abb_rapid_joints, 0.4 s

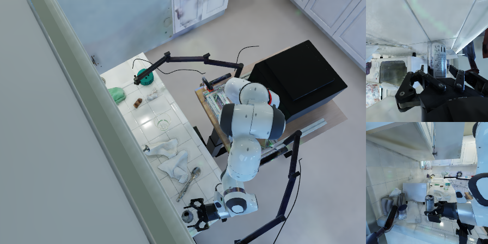R joints 37 31 14 -128 -107 112 155, 506 329 72, 89 -25 -38, 27 96 1, 83. Camera 523 327 1351, -17 -33 -93, -89 46 0
MoveAbsJ [37.2,30.7,14.5,-128.0,-106.9,111.9,155.4], vmax, fine, tool0;
g_MoveTo 82.5;

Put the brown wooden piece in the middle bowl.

MoveAbsJ [37.1,29.4,14.5,-128.9,-106.6,112.3,155.0], vmax, fine, tool0;
g_MoveTo 81.7;
